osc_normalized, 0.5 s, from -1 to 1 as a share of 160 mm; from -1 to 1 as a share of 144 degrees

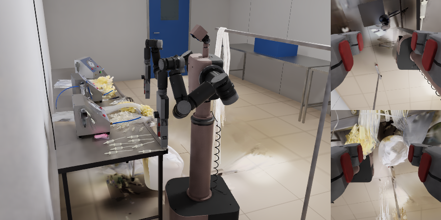R 346 -434 124, 3 -1 -100, -2 -100 1, 104. L 341 419 131, 1 -1 -100, 0 -100 1, 106. Base. Camera 545 1872 841, -14 -93 -34, -99 15 0

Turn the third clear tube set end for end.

[0.000, 0.000, 0.000, 0.000, 0.000, 0.000, -0.96, 0.000, 0.000, 0.000, 0.000, 0.000, 0.000, -1.00, 0.138, -0.068, -0.019]
